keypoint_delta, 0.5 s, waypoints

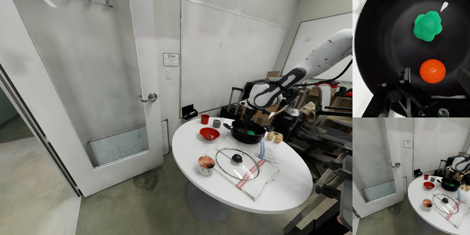R 562 469 786, -1 100 5, -21 4 -98, 71. Camera 577, 0 45 89, 100 -1 0

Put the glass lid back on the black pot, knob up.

R428438379508504481494496494
